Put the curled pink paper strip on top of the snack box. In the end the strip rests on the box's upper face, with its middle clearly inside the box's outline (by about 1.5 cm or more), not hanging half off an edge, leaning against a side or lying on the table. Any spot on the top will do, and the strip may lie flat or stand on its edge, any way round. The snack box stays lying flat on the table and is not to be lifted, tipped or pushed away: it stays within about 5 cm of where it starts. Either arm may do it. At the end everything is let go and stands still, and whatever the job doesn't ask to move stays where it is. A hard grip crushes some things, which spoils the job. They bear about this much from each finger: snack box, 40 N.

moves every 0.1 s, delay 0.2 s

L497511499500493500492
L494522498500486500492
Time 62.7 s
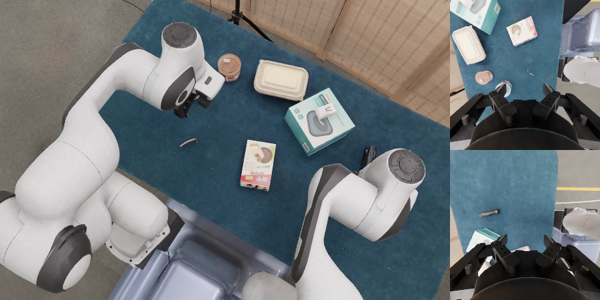C572 R586757296500600500447500415085e523672196 L480756364502600500448501415085e418672262

L488545496500476501488
L482566493499469501494
L480582491499463501490
L479591490498458501494
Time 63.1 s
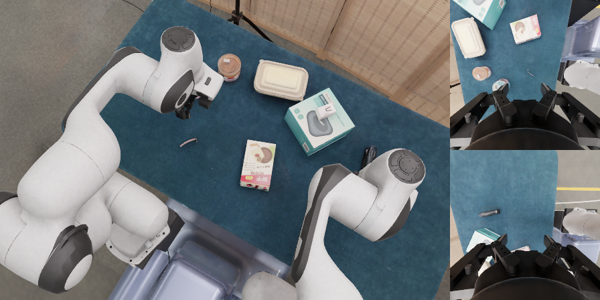C572 R586757296500600500447500415085e523672196 L478763364502600501463502407070e420671263

L481594491498456501490
L483594491498455501494
L486593493498456502491
L489591494498458502495
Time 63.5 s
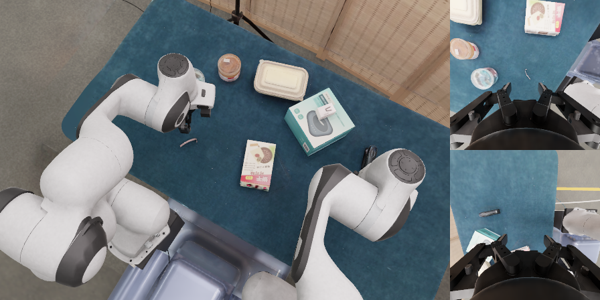C572 R586757296500600500447500415085e523672196 L473788362502600501503501400059e427669268

L493578496497464501493
L497566497496469501500
L500544498496479500500
L502527499497487500500
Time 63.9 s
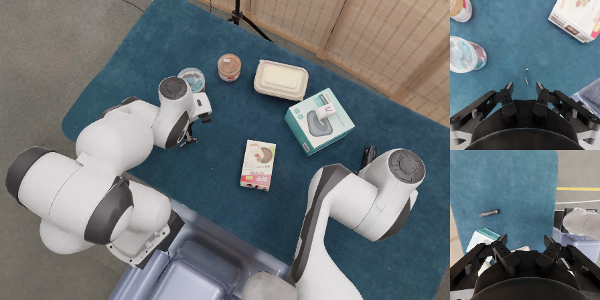C572 R586757296500600500447500415085e523672196 L469810360500600502539502408050e437665284

L503514501498493500500
L503506503499495500500
L503504503500497500500
L502503502
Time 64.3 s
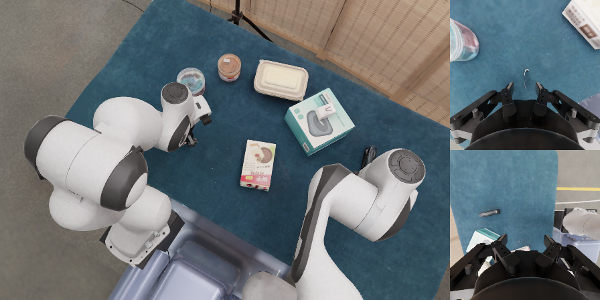C572 R586757296500600500447500415085e523672196 L469816360500600499547500412050e441664295

L501504500
L501504500
L500503500
hold
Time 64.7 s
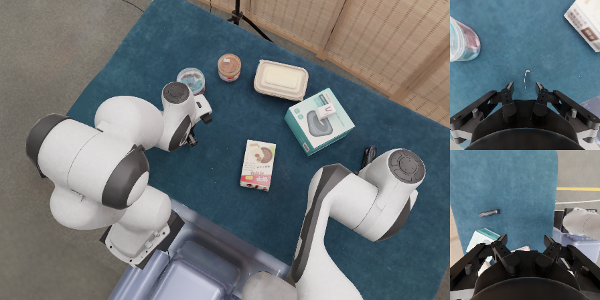C572 R586757296500600500447500415085e523672196 L470816360499600500549500413050e442664296

hold
hold
hold
hold
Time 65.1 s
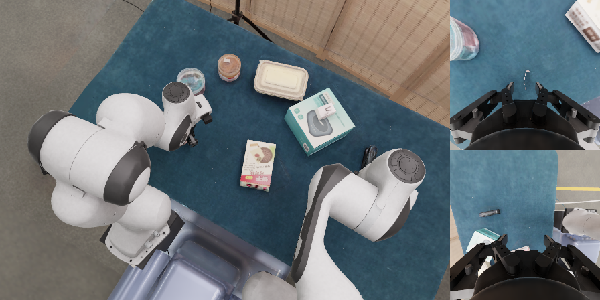C572 R586757296500600500447500415085e523672196 L470817360500600499549500413050e442664298

L499508499
L498517498
L498526497499501500500
L497533496
L497532496498503501500
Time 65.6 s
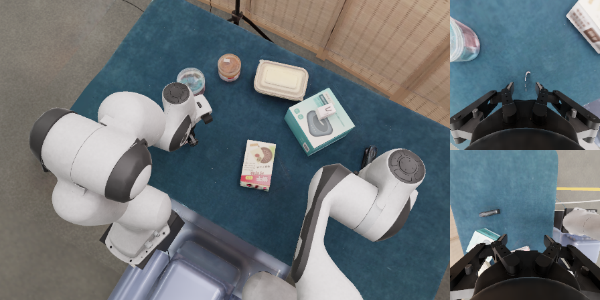C572 R586757296500600500447500415085e523672196 L470819361500600500550500413050e443665302

L498529497498503501500
L500523499
L500517501
L499511502500501500460
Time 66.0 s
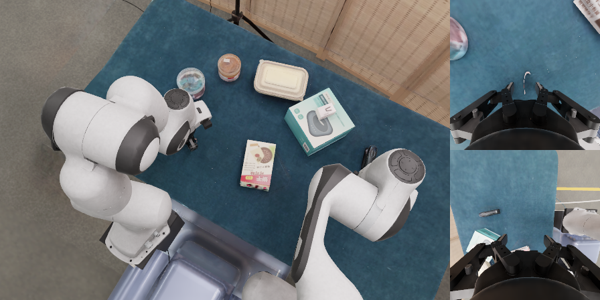C572 R586757296500600500447500415085e523672196 L470827359500600499548499412050e445667312

L499507502500501501460
L499504501500501501460
L500502501500501501461
L501501500500501500471
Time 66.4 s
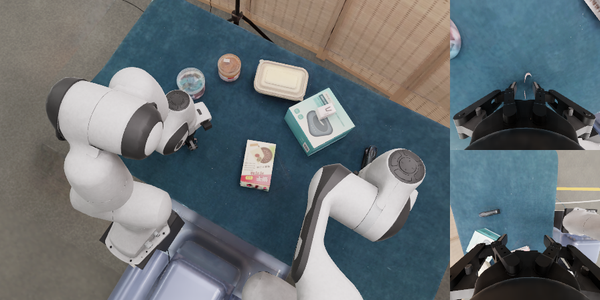C572 R586757296500600500447500415085e523672196 L469830360500600498548499412029e446669318

L501500500500501500480
L501500500500501500489
hold
L501493500
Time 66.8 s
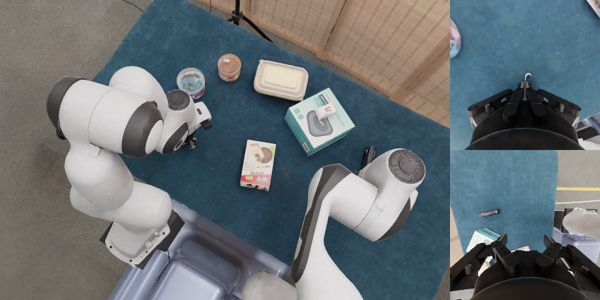C572 R586757296500600500447500415085e523672196 L469830360500600498548499412002e446669318

L500486500
L501472499
L500459498
L501453497
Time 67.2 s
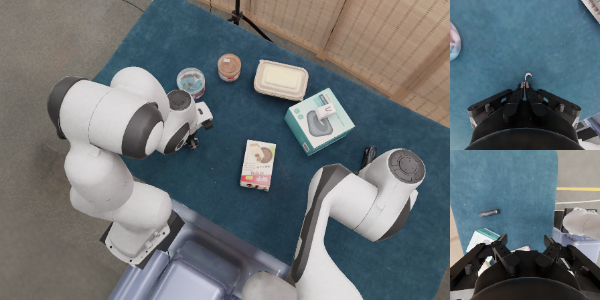C572 R586757296500600500447500415085e523672196 L471829360500600498548498412002e446668315

L502451496
L501463494
L499475492
L496487491
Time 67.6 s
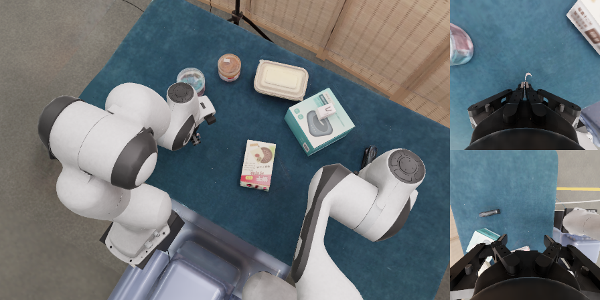C572 R586757296500600500447500415085e523672196 L473818361500600498548499413002e445665303

L493494489
L493497489
L494497490
L495496492
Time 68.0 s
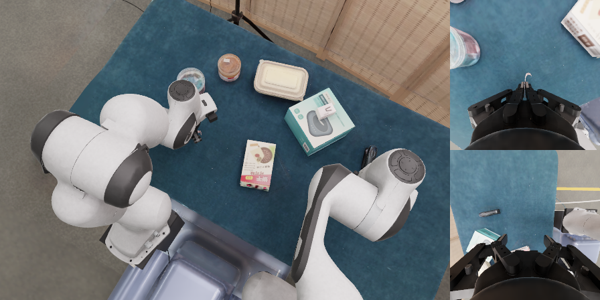C572 R586757296500600500447500415085e523672196 L473816361500600499548499412002e443664296

L496496496
L497497499
L497498501
L498500501
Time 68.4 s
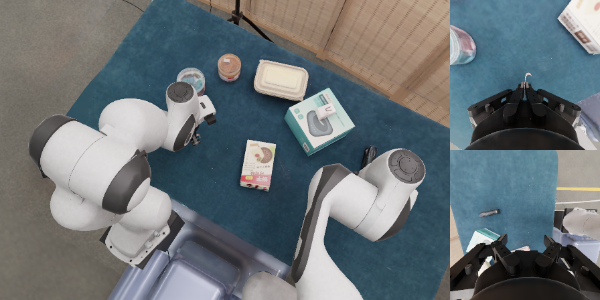C572 R586757296500600500447500415085e523672196 L473815358500600498547499412002e443664294

L499501501
L499502501
hold
hold
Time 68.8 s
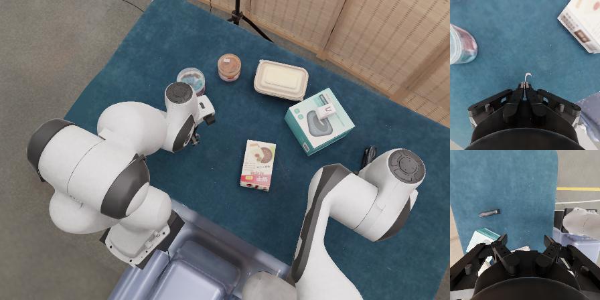C572 R586757296500600500447500415085e523672196 L472814358500600499547499412002e443664293

hold
L501502501
L501502500
L501502501
L501501501
L501501501
L502501501
L502500502
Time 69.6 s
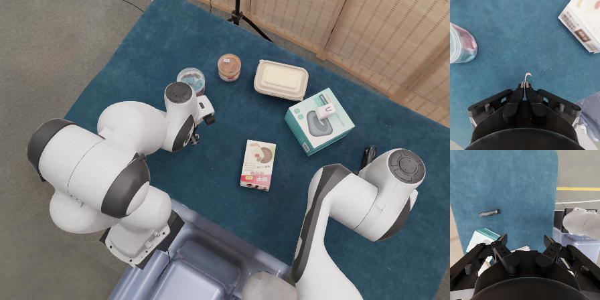C572 R586757296500600500447500415085e523672196 L472815358499600498548499412002e443664293

L502500502
L502499502
L502499502
L501500502
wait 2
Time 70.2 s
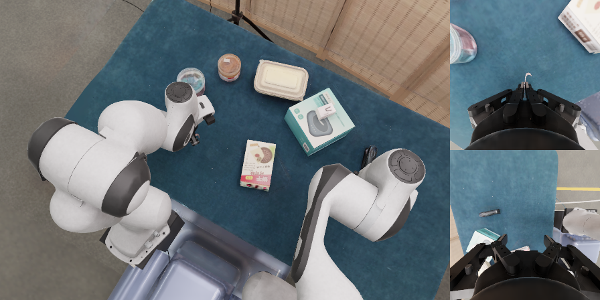C572 R586757296500600500447500415085e523672196 L472815359500600498548499412002e443664293

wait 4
L511497496
L522494492
L545490484
L565486475
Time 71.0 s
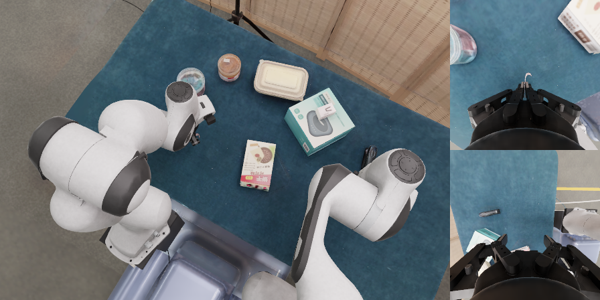C572 R586757296500600500447500415085e523672196 L473815359500600498547499412002e443664293

L580485467500498501497
L587484464
L587488463
L585492464
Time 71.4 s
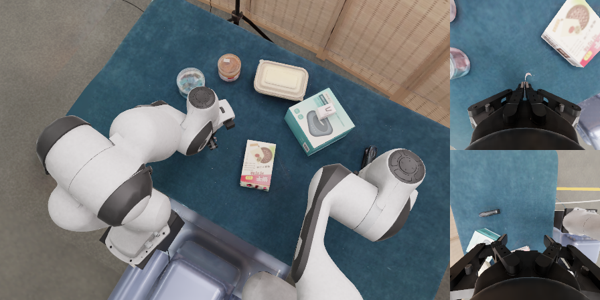C572 R586757296500600500447500415085e523672196 L493811352499600500546501411002e446664292

L576500468498498501497
L568507472498498501497
L554515478498498502497
L544520482497497502497
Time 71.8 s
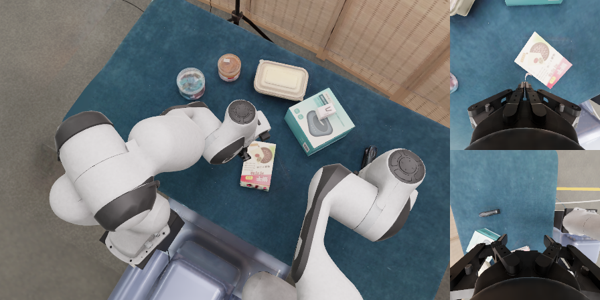C572 R586757296500600500447500415085e523672196 L517809343500600502545501411002e450665295

L531523487498497501497
L523525490498497501497
L514522493
L508519495
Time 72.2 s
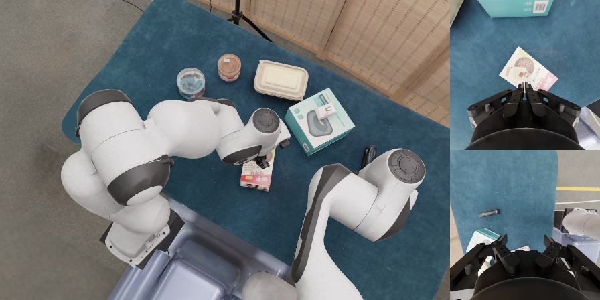C572 R586757296500600500447500415085e523672196 L528814339499600500546501411002e456667305

L505512497
L503507498
L502503499
L502501499
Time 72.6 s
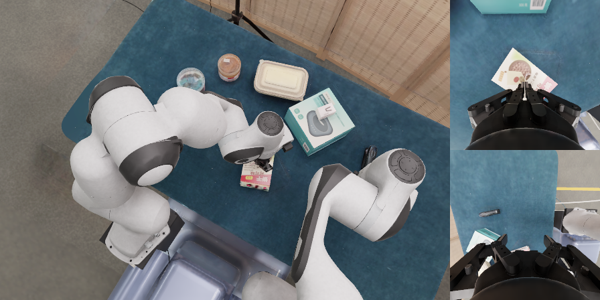C572 R586757296500600500447500415085e523672196 L530818338499600498547499412002e459670312

hold
hold
L501500499501500500519
L500500499501500500519
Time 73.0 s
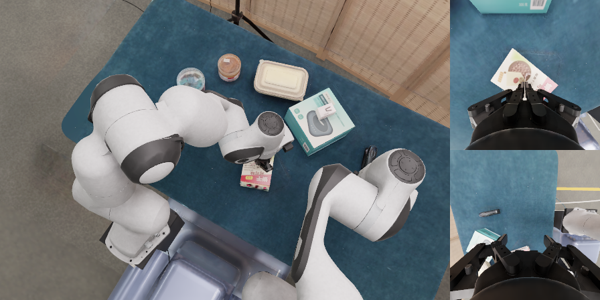C572 R586757296500600500447500415085e523672196 L530819338499600499547500412002e459670313

L499499500501500500534
L499499501500500500525
L499492501500500500534
L498484502500500500525
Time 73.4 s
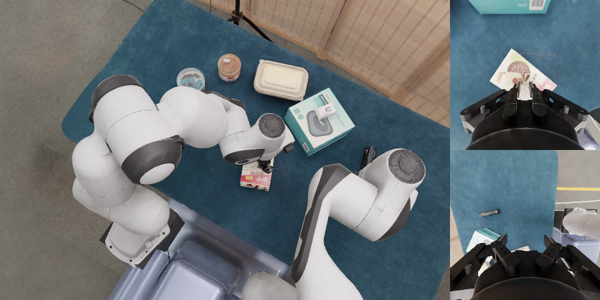C572 R586757296500600500447500415085e523672196 L530819338499600499547500412030e459670313

L496468506500500500533
L493453509500501500525
L484439521501501501528
L477431531502502501520
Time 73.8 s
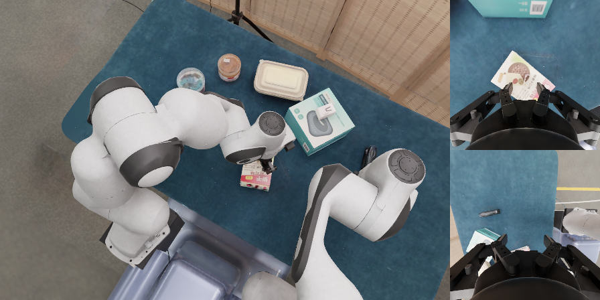C572 R586757296500600500447500415085e523672196 L532814339500600498549498413065e457669308

L474439532502502502511
L474451530
L479470517
L486485506498502501500
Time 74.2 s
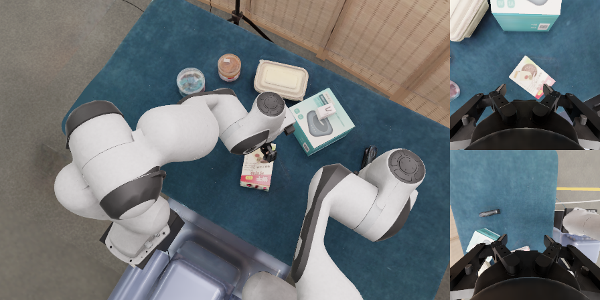C572 R586757296500600500447500415085e523672196 L528797349499600501549502413085e451665296

L491495498497502501500
L493498495496502500500
L494499495496502500500
L494499495496502500500
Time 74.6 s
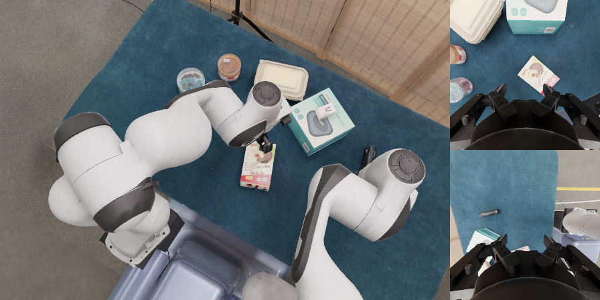C572 R586757296500600500447500415085e523672196 L525794351499600502549503413085e448665291

L494498497
L496498498
L497498499
L499498499
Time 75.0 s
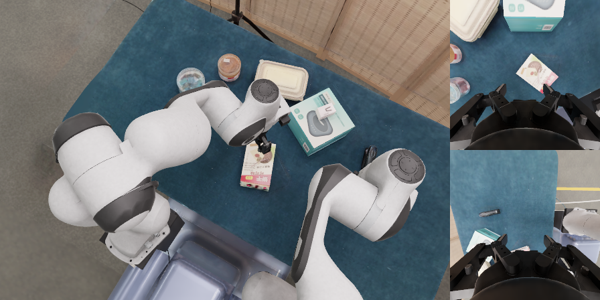C572 R586757296500600500447500415085e523672196 L524794351499600499547499412085e448665291

hold
hold
hold
L499502500
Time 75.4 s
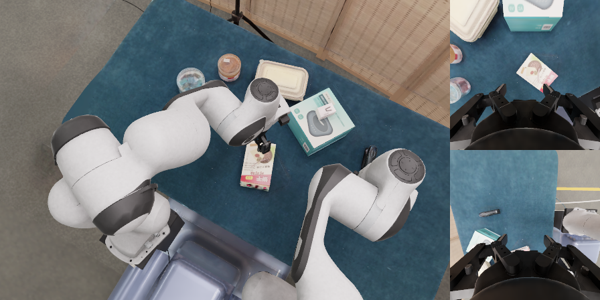C572 R586757296500600500447500415085e523672196 L524793350499600499547499412085e448665290

L499502500
hold
hold
hold
